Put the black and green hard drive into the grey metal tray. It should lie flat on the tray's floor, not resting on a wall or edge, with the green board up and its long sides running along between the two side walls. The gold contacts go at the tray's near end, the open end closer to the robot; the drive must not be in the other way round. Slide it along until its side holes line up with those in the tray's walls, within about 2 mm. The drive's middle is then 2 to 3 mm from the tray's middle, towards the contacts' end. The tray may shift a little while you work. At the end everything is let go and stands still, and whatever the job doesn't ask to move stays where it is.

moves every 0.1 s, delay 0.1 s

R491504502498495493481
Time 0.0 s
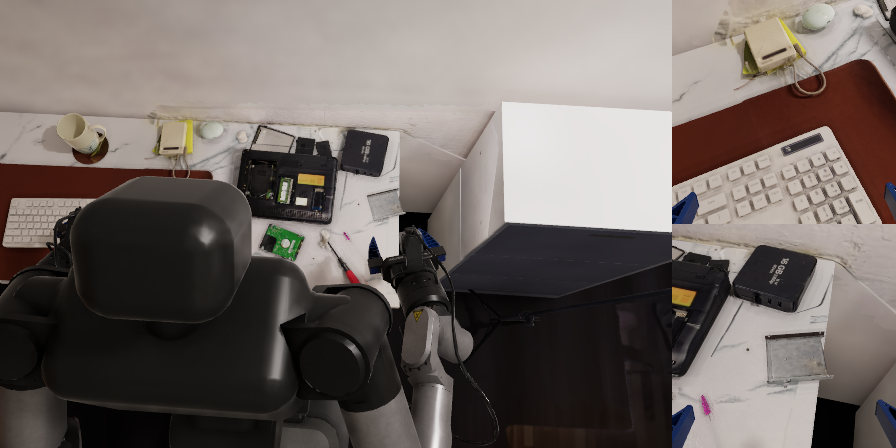C574 R533769321485559579598500518102e527700206 L371770332525558578594505467102e376714217

R482507504497489485481
R467508510496481479490
R461511511494477473500
R457509514495474473500
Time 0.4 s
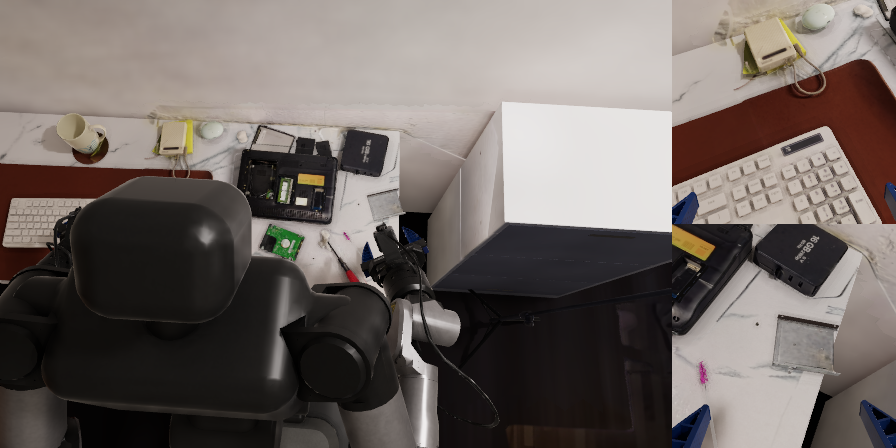C574 R524774322489571570585471543085e524707210 L371770332525558578594505467102e376714217

R455508513494472475500
R457509511494470476500
R456508511494468477500
R458509508493466477500
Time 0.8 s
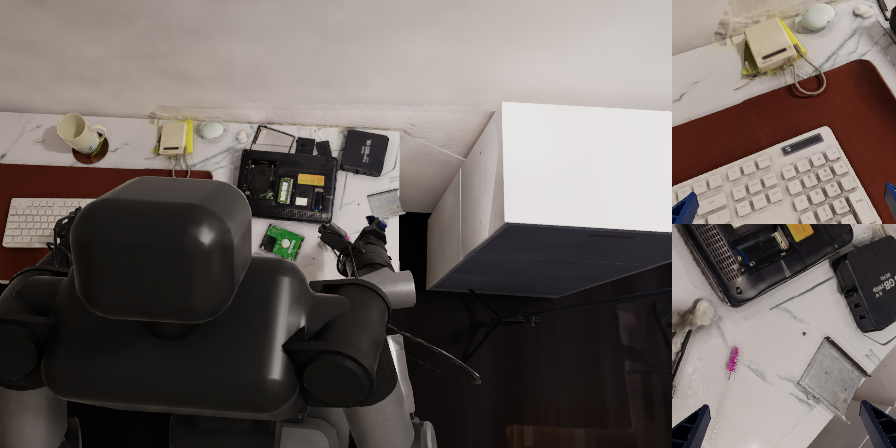C574 R510779325491581558549453573085e523717220 L371770332525558578594505467102e376714217

R458508509493464478500
R461509507493462479500
R462508507493461480500
R466508506494460481500
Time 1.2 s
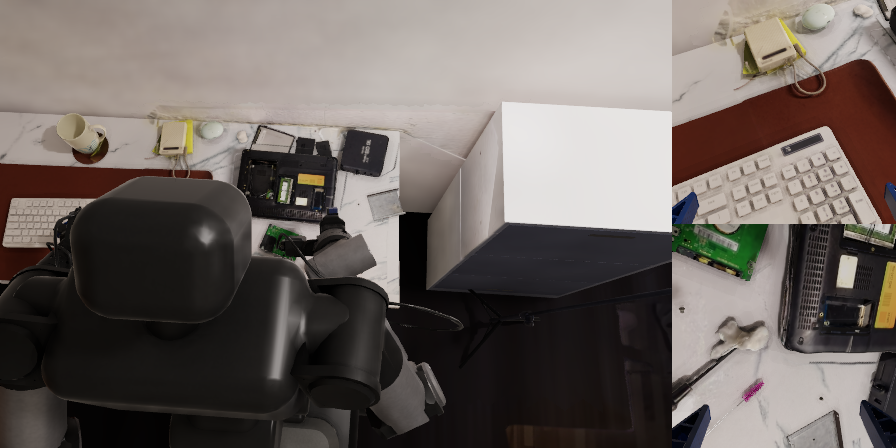C574 R492784327492591540480459589085e531724246 L371770332525558578594505467102e376714217

R466508506494459482500e556473623
R469509503493458483500e554455639
R484511505494449477500e523453624
R487510509495448479500e493464588
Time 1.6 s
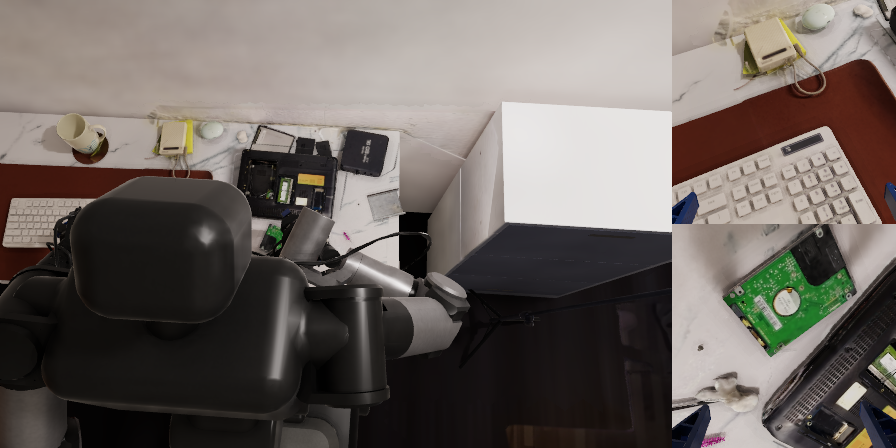C574 R478787326491596526432475569085e541720277 L371770332525558578594505467102e376714217

R480506510496452485500
R478507505495453490500
R478508503494453492500e477475543
R483509504495453492500e477472541
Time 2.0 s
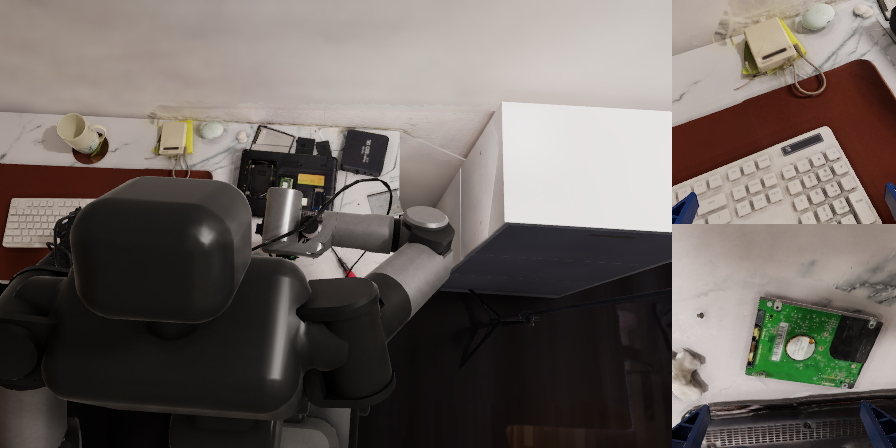C574 R469792326496599510400497495085e534709305 L371770332525558578594505467102e376714217

R485508506496450493500
R488509504496450495500
R490509503496451497500
R495508503498459498500
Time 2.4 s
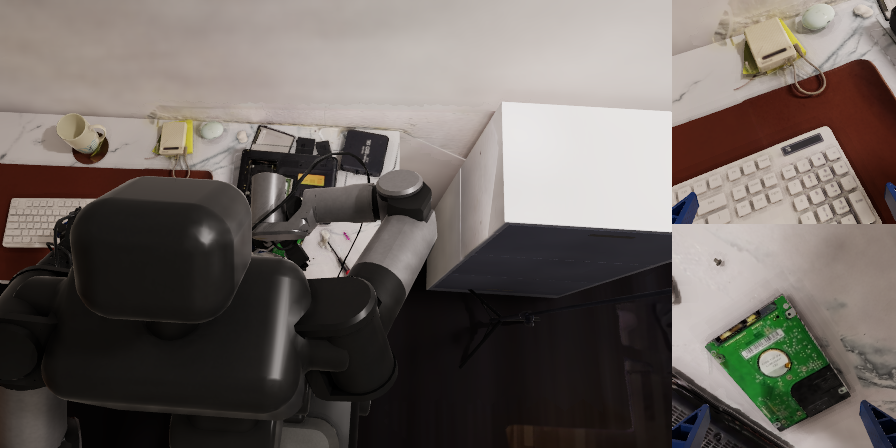C574 R463796327499600501432500426085e526700316 L371770332525558578594505467102e376714217

R498506504499468499500e489487512
R500505501499479499500e492490508
R501503503501486499500
R500502500500493499500
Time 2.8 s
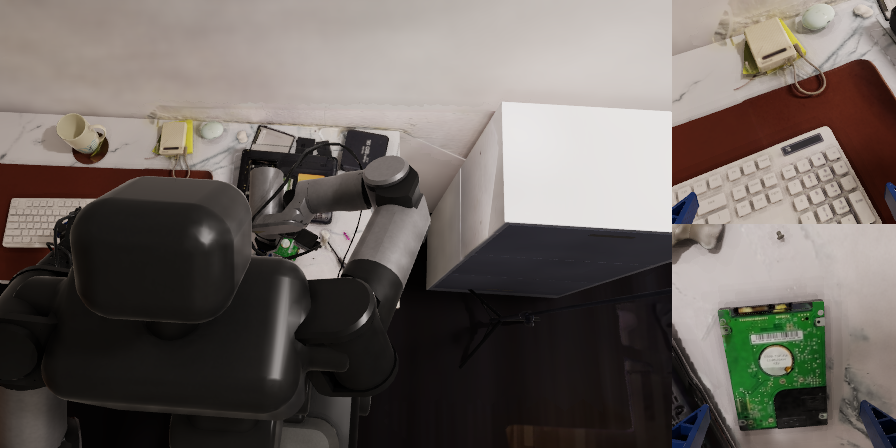C574 R462798327500600500460500408085e523697320 L371770332525558578594505467102e376714217

hold
hold
hold
hold
